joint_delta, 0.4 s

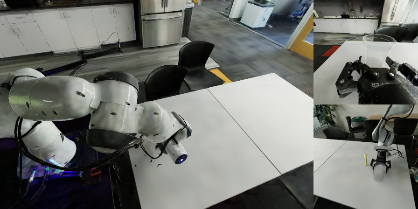R joints -34 74 23 -97 50 122 22, 512 123 43, -2 94 -33, 100 2 -1, 88. Camera 295 -441 849, 25 64 -72, 94 -35 1

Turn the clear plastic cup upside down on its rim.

R506502511490516532490500
